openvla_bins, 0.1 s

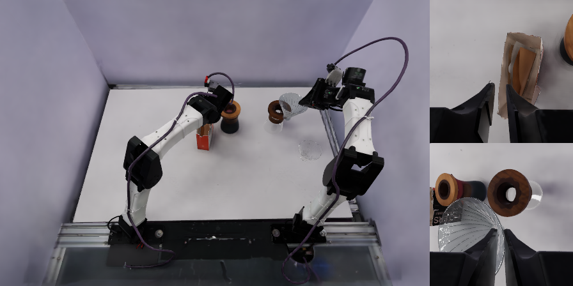R 340 -158 910, -43 -26 87, 85 22 48, 6. L -57 -112 962, -23 -28 93, 96 12 27, 14. Camera 953, 0 -51 -86

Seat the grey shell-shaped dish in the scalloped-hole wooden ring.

128 128 128 128 128 128 0 129 128 128 128 128 129 40
